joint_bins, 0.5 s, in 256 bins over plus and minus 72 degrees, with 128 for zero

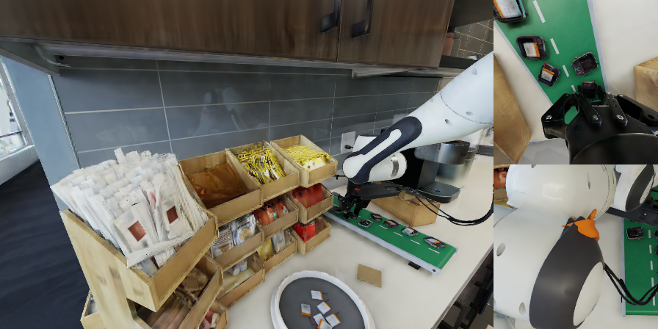R joints -24 15 1 -122 1 144 -3, 550 -240 50, 10 -4 -99, 37 93 0, 43. Camera 167 491 528, 81 -49 -32, -53 -85 -4

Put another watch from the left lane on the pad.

128 124 128 129 128 123 127 0
